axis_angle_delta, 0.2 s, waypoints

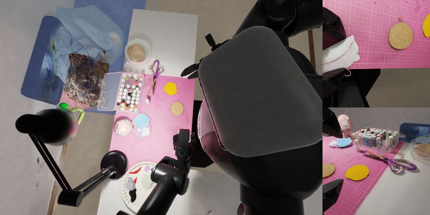R 128 -264 111, 75 33 -58, -53 -23 -82, 85. L 94 44 12, -13 -50 -86, -99 -1 16, 63. Camera 225 61 882, 2 -19 -98, -100 -8 0

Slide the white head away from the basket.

right position: 0.0 0.0 0.0; rotation: -0.48 -0.59 -0.65 0.2; gripper: 8.5
left position: -0.7 -0.1 0.0; rotation: -0.33 0.81 -0.49 0.2
